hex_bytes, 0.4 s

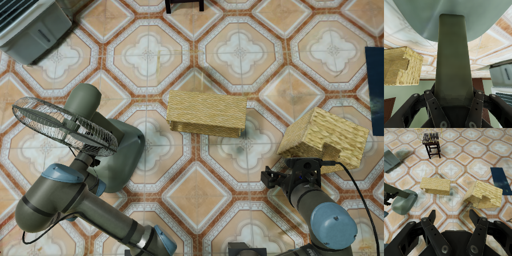R 254 825 73, -2 88 47, 100 1 2, 88. L -485 1342 317, 27 46 84, -95 0 31, 78. Camera 1588, -2 97 24, 100 2 0

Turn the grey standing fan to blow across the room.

8008008008008008000007FB8CA80864180371C96B
